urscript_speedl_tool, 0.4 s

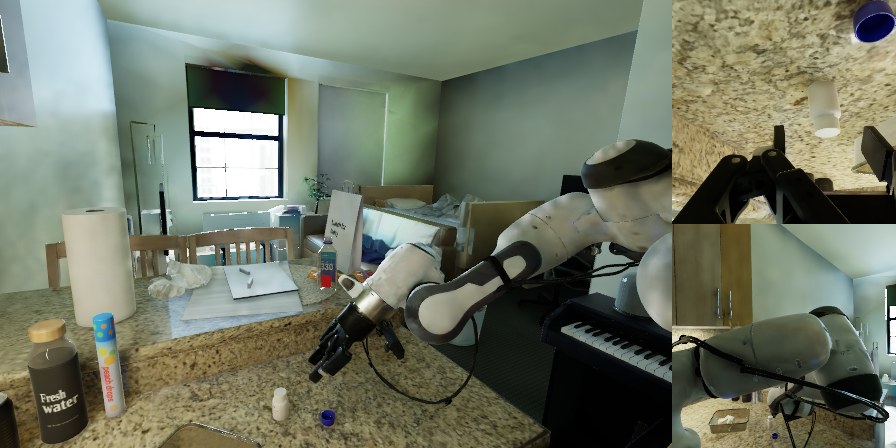R -35 444 631, -63 77 -8, 11 -2 -99, 60. Camera 539, 1 19 98, 100 -3 0

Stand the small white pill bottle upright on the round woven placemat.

speedl(in_tool([0.000, 0.023, 0.017, -0.06, 0.01, -0.03]), a=5)
rq_move(84)
